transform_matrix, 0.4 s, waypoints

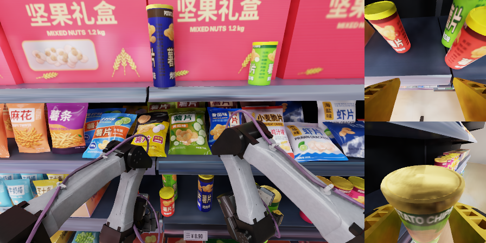R 317 -275 -141, 64 -74 -18, -76 -65 1, 69. L 364 197 -270, 80 2 -60, -1 -100 -4, 92. Camera -132 -6 385, 91 5 -40, 4 -100 -2
right matrix: 0.122 -0.756 0.643 0.317 -0.132 -0.654 -0.745 -0.275 0.984 0.006 -0.180 -0.141; gripper: 0.069
left matrix: 0.598 -0.005 0.801 0.364 -0.035 -0.999 0.020 0.197 0.800 -0.040 -0.598 -0.270; gripper: 0.092

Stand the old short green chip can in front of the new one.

right matrix: 0.121 -0.757 0.642 0.317 -0.132 -0.654 -0.745 -0.275 0.984 0.006 -0.179 -0.141; gripper: 0.058
left matrix: 0.536 0.014 0.844 0.360 0.000 -1.000 0.017 0.136 0.844 -0.009 -0.536 -0.252; gripper: 0.093
